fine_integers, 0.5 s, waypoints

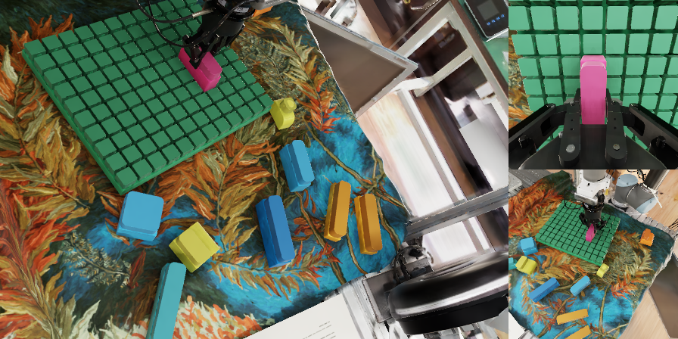R 355 27 77, 0 0 -100, 26 -96 0, 31. Camera 800 -368 755, -24 50 -83, 39 84 39
35508,2656,7746,31114,4194,-39,3116

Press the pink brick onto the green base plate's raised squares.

35388,2656,6324,31117,4194,-71,18
